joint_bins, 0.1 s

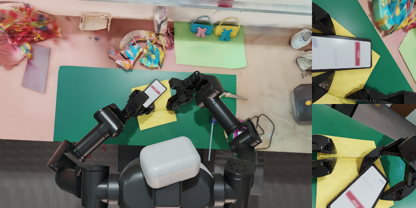R joints -26 -25 46 -84 10 29 87, 287 -33 22, -47 55 -69, 88 22 -43, 9. L joints -2 40 -38 -120 34 55 7, 344 75 5, 42 -42 -80, -70 -71 0, 82. Camera 218 31 1486, 6 0 -100, 0 -100 0

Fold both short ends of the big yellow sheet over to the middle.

129 128 128 127 128 128 127 0 128 129 131 122 132 135 130 112
